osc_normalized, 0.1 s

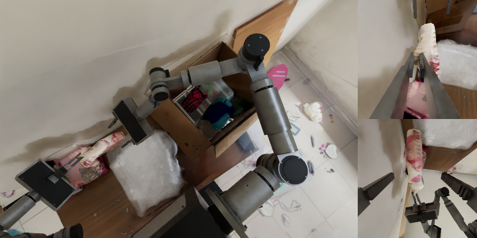R 412 -18 374, 12 72 -68, -99 5 -11, 90. L 430 139 397, 29 -67 -68, -95 -11 -30, 9. Camera 208 -180 1114, 14 -10 -98, -62 -79 0

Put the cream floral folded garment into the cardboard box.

[0.014, 0.069, -0.063, 0.000, 0.000, 0.000, -0.97, -0.001, 0.002, -0.002, 0.000, 0.000, 0.000, 1.00]
